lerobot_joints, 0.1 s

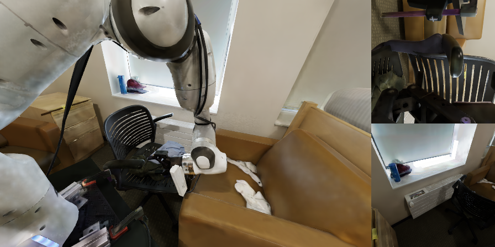R joints -25 50 1 -114 36 96 -81, 344 5 -18, -44 84 -33, -15 29 95, 88. Camera 98 -358 458, 70 52 -48, 62 -78 7
{"j1.pos": -25.3, "j2.pos": 50.0, "j3.pos": 0.5, "j4.pos": -113.5, "j5.pos": 35.6, "j6.pos": 95.8, "j7.pos": -81.4, "grip.pos": 100}

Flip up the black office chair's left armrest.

{"j1.pos": -23.5, "j2.pos": 49.7, "j3.pos": 1.7, "j4.pos": -116.2, "j5.pos": 35.6, "j6.pos": 98.3, "j7.pos": -81.1, "grip.pos": 100}
